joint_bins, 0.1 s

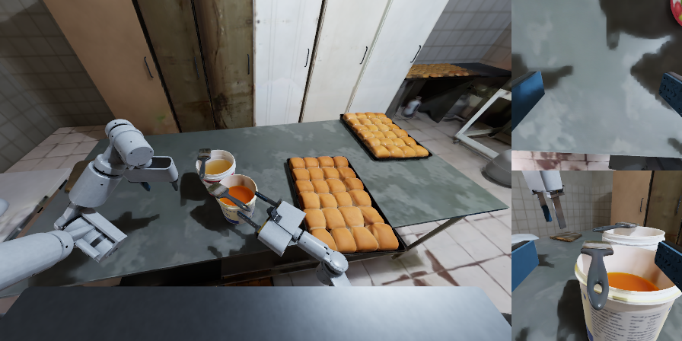R joints -104 97 74 -97 88 40 -99, 413 19 217, 59 81 4, 81 -59 1, 94. L joints -132 -84 130 -105 -20 127 -50, 495 366 209, 23 14 -96, 11 -99 -12, 94. Torso joints 283. Base. Camera 60 0 743, 71 0 -71, 0 -100 0

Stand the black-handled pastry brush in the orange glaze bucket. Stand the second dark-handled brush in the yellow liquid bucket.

128 128 128 128 128 128 128 255 132 119 130 130 147 126 111 255 128 128 128 128
